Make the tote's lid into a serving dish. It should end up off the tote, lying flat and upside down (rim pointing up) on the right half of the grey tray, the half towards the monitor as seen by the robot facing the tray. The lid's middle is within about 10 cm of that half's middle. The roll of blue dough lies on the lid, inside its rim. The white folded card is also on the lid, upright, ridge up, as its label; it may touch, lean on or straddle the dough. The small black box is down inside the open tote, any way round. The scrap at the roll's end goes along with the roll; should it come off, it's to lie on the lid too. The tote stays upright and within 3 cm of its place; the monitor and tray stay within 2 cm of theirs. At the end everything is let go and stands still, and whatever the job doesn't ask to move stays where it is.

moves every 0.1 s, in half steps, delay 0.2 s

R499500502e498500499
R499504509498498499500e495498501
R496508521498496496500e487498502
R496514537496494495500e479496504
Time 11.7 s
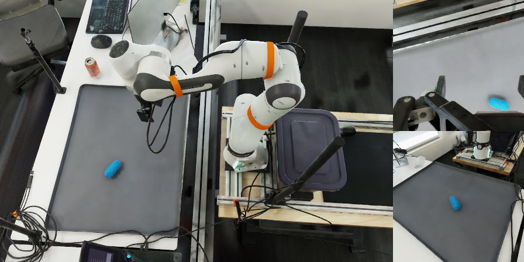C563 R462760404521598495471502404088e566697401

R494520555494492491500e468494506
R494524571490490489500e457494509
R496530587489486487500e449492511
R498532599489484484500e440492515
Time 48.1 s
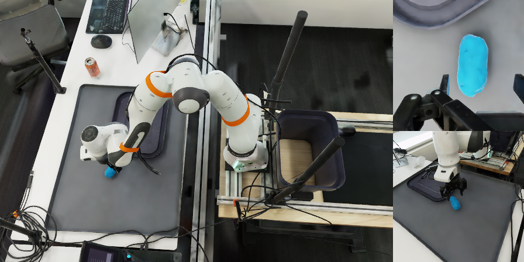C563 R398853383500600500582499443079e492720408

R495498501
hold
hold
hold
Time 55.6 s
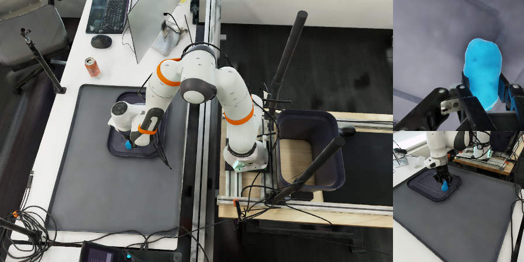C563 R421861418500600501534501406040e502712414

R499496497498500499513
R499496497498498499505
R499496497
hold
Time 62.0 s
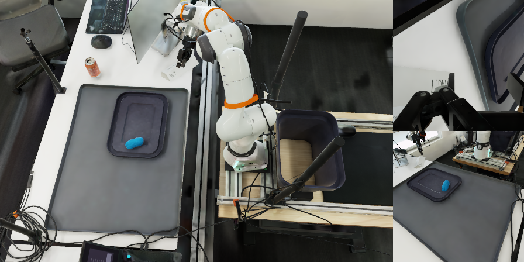C563 R477842525463570439467429438066e527731467

R549522581490528497500
R548524586490530497500
R552524595490534497500
R546526575491528495500
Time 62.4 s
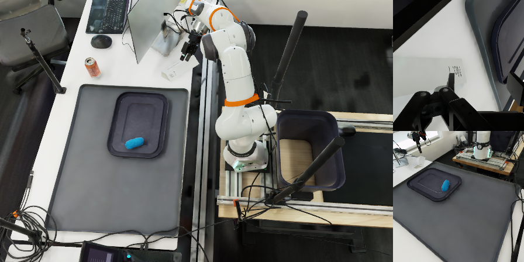C563 R481840535454567442462426444066e531736472

R548532579489526495500
R551536582489528495500
R543536571491524495500
R544548569491522495500
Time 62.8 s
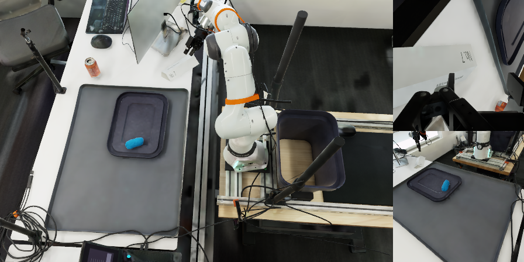C563 R486840546445564447458424451066e536742476

R541554563491518495500
R539556559493516493500
R533552546493512493500
R529552537493510493500
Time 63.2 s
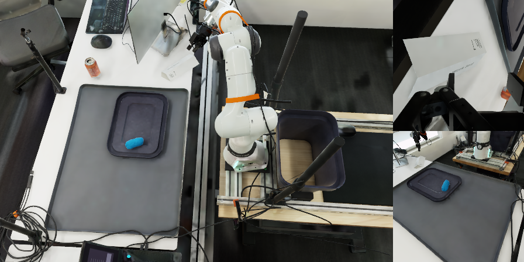C563 R490842554440562450456422456066e539749479

R525552532494508491500
R524550529494508491500
R524550526494508491500
R525548525494508491500
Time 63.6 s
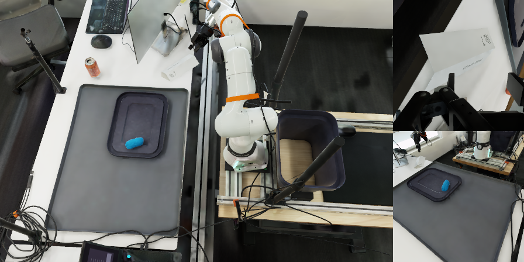C563 R492846557439562451455422457066e541756482

R526546523495508492500
R528544524495508492500
R526542523495508492500
R525538520494508494500
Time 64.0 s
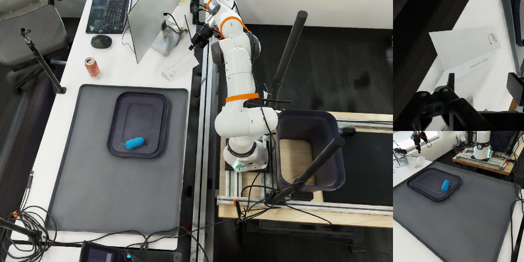C563 R492849559439562451455422457066e541760483

R523534516493508493500
R522530514493508493500
R520528512495508492500
R520528512495510492500
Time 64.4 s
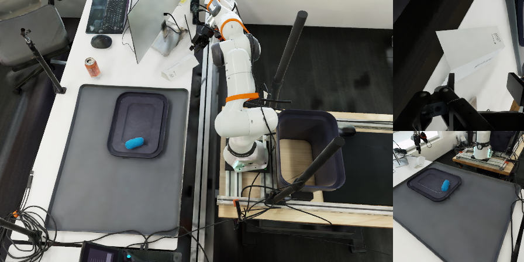C563 R493851560439562450455422457066e542764484

R519526511495510492500
R519524511497508493500
R514520508499506495500
R507514507
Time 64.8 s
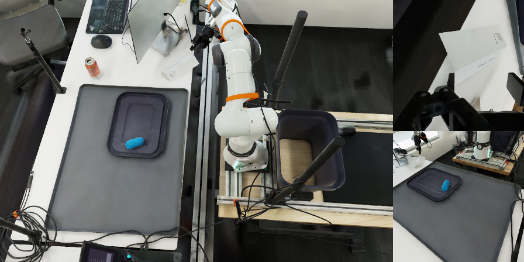C563 R494852561439562450453421460066e542765484

R501506505
hold
hold
hold
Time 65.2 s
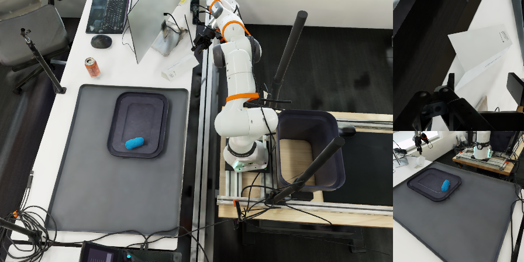C563 R496854562438562451451422462066e543767484

R502502497
R502502497
R500500496
hold
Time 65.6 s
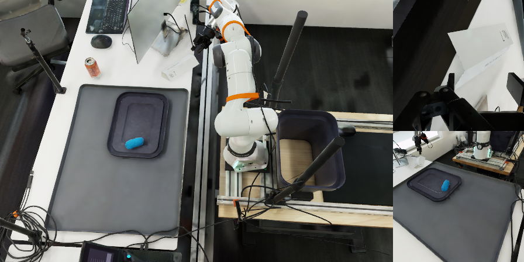C563 R496854562439563452451422461066e543767484

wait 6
R496510491
R489520484
R481524477499498502500
R477522472498496503500
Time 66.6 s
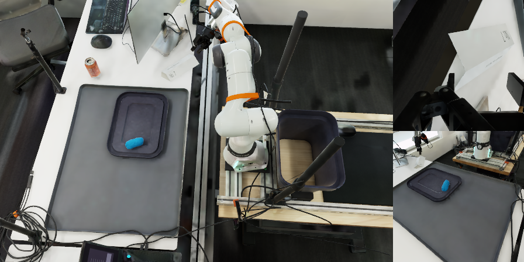C563 R495855562439563452450422461066e543767484

R476514474498496508500
R475506475495498511500
R476498481493500515500
R475494483492500516500
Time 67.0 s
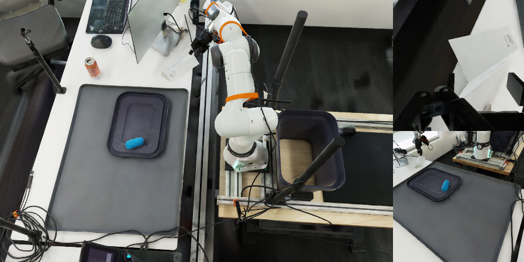C563 R492859558440562449451422462066e541767484

R475492483494502517500
R474492482494502517500
R481492486495502516500
R481492489496502514500
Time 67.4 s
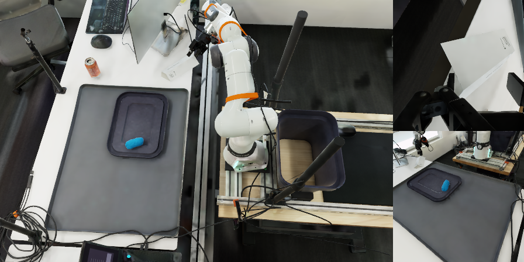C563 R489859556439559448453420464066e540767484

R481490489497502512500
R480490490498502511500
R478490489498502511500
R477490488499502509500
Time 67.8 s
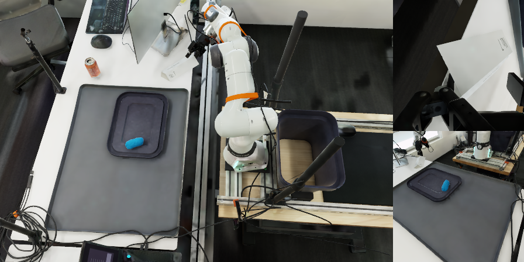C563 R487860554438557447454418465066e540767484

R477490488502502508500
R481490493502502508500
R486490496502502508500
R489492498502502508500
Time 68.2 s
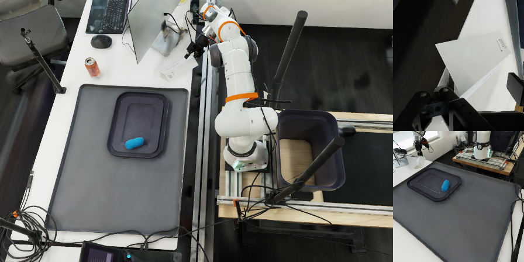C563 R485860552437556446455417466066e539766484

R492492502502504508500
R492492502502504508460
R492492502500504507460
R495492501501502505460
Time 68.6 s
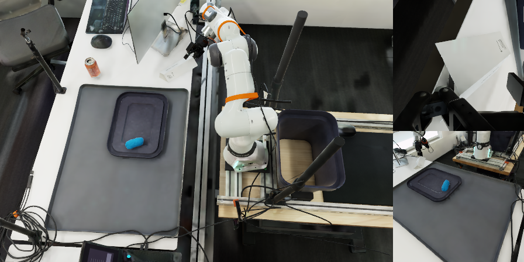C563 R485860551437556446456417466065e539764483

R497496501500500504460
R499498502501500503460
R502500501499500502465
R502500501500500500475
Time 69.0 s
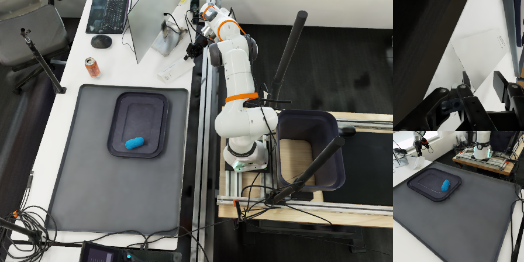C563 R483859551435555447458416466030e539764483

R505502499500500500477
R505504499498500499478
R505504499498500499479
R505504499499498497479
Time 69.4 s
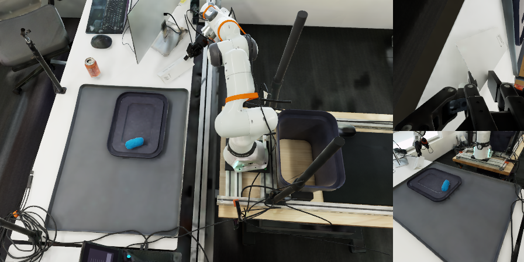C563 R483858552434554447458416466021e539764483

R504504500
R503504499
R503504499
R503504499
R503504499
R503504499
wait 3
R500504500
R499504502
R499504502
R499506502
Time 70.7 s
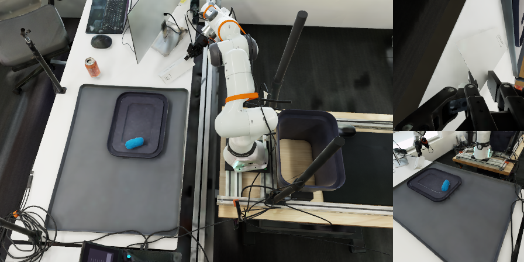C563 R484858551435554447458416466020e539764483

R500506500
R500506500
R500506500
R500506500
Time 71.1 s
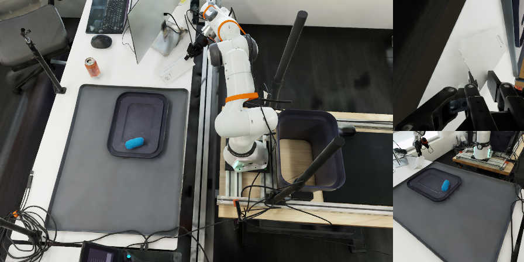C563 R484858551435554446458416465020e539764483

R504484505499504502490
R507462511499508506490
R515420521498512511490
R522382530498518515490
R524340533496522521490
R514358523496520521490
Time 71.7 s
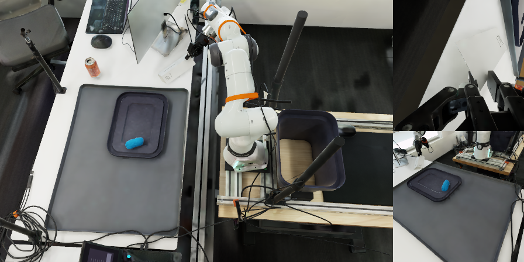C563 R485857553435554447457416466020e540763483

R511348516494520525483
R488354477492516525487
R471352445490514529490
R455380416489508526492
